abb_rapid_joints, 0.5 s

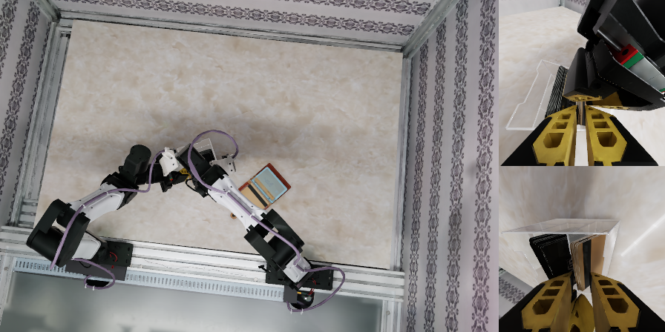R joints 50 110 75 -32 1 117, 277 33 58, 26 28 -92, -87 -35 -35, 21. L joints -23 90 29 23 38 13, 272 61 70, 29 -81 -51, -88 -44 19, 7. Camera 55 -150 1451, 18 2 -98, 11 -99 0
T_ROB_R: MoveAbsJ [49.8,109.7,75.0,-32.5,1.0,116.5], vmax, fine, tool0;
T_ROB_R: g_MoveTo 20.6;
T_ROB_L: MoveAbsJ [-23.3,90.0,28.8,22.5,37.6,12.7], vmax, fine, tool0;
T_ROB_L: g_MoveTo 7.1;

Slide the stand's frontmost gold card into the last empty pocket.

T_ROB_R: MoveAbsJ [49.8,109.7,74.5,-32.1,1.0,116.6], vmax, fine, tool0;
T_ROB_R: g_MoveTo 20.1;
T_ROB_L: MoveAbsJ [-23.2,91.9,27.3,23.8,37.6,13.0], vmax, fine, tool0;
T_ROB_L: g_MoveTo 6.8;
